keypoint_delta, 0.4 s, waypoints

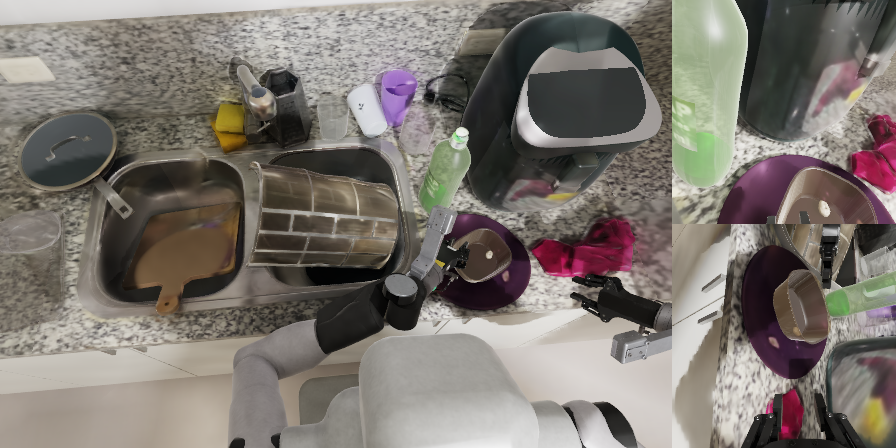R 492 833 260, -58 59 56, -7 -73 68, 30. L 273 881 378, 60 49 63, 79 -26 -55, 23. Camera 1123, 0 90 44, 100 0 0

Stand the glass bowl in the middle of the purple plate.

R500500500500503497500497503 L469439476515493488502498504
